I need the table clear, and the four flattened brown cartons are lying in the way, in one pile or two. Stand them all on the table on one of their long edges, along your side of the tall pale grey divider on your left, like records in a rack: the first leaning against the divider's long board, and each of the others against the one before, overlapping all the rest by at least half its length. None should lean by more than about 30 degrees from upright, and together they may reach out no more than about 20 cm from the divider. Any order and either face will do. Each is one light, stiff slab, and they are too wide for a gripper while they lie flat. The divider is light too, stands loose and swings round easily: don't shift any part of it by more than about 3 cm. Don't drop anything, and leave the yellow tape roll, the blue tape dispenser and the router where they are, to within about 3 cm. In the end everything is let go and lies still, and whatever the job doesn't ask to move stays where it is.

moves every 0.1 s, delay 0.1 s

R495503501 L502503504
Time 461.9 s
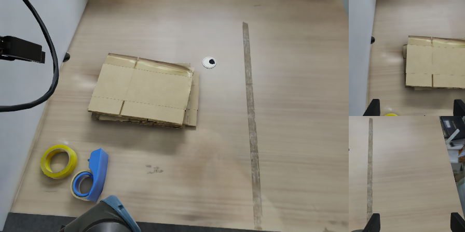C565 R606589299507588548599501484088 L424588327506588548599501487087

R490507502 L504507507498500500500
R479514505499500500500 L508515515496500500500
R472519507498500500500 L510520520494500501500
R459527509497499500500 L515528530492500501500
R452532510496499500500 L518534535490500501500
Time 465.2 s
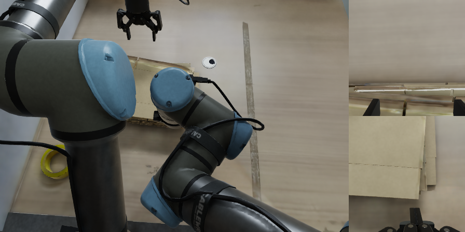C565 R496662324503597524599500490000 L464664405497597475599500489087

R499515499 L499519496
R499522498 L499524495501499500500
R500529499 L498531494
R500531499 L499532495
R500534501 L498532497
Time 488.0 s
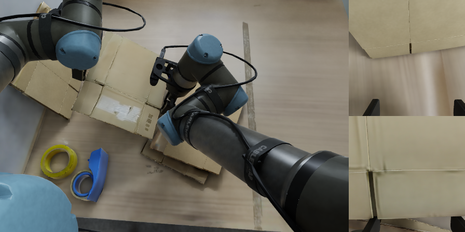C565 R480680353458590509521501598088 L424646364463593507521501598088

R418509530503494517500 L451474516503494516500
R419508530503494517500 L454475517503494516500
R419506530503495517500 L456475518502495516500
R418504530502496517500 L459475521502496516500
R418503529502497517500 L461477523502497516500
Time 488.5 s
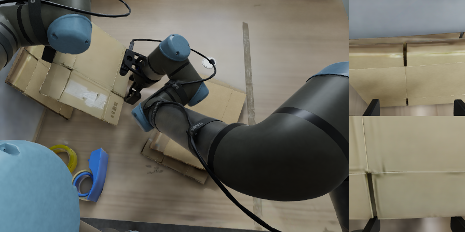C565 R444684367436576508513500599088 L402633372439579507513501599088

R422503528502498516500 L465481523502499516500
R427504526502499515500 L468486522501500515500
R439505519501499512500 L475492517501500511500
R448505514501499510500 L480496514500500508500
R465505507501499506500 L487498507500500503500
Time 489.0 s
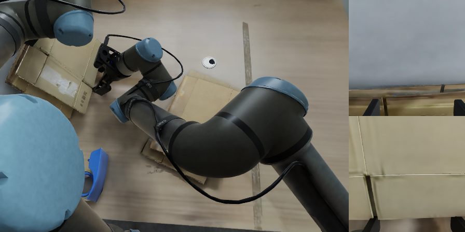C565 R413687379421560509511501599088 L387626382423563508511500599088

R474505504501500503500 L490498504
R486504500500500497500 L493497501500500498500
R491505500499500493500 L495494501500500497500
R498506499498500486500 L496493500500500495500
R500503500498500482500 L496493500500499494500
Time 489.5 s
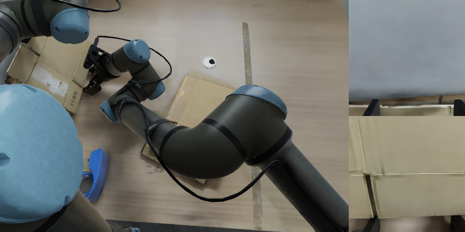C565 R405690381422562508511501599088 L384625383423564508511501599088

R501502499498500479500 L496495500500499493500
R501502499498499479500 L496496500499500493500
R501501499499499484500 L497497500500500494500
R501500500499500489500 L498497500500500496500
R500503499500500495500 L499497500
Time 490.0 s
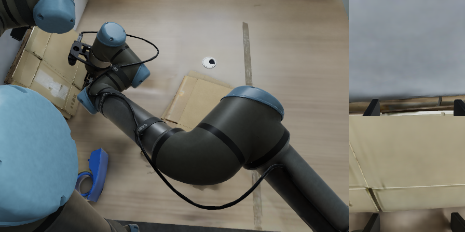C565 R405691381442582506511501599088 L383624384430571507511501599088

R499502499 L498497500
R499502499 L498498500
R499502499 L499498500
R499502499
R499502499
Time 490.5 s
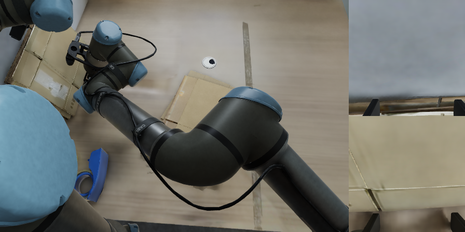C565 R406691381446584506511500599088 L383624384431572507511500599088

R500502499
hold
hold
hold
hold
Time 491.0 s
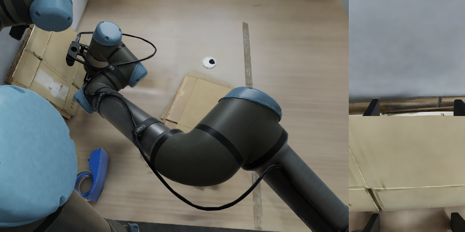C565 R406691381446584506511500599088 L383623384431572507511500599088

R505498500 L503498500
R510496499500500499500 L506496499500500499500
R525490497500500498500 L515494498499500497500
R535485495500501497500 L522493497499501495500
R551484489499502496500 L533500494499502493500
R559484484499503495500 L539506490500503491500
